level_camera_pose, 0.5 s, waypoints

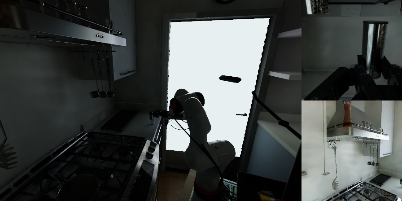R 2 541 1330, -97 1 22, -22 0 -98, 32. Camera 694, 0 30 96, 100 0 0
R500635583403501522478500402032

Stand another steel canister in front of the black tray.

R501650586402500521479500402000
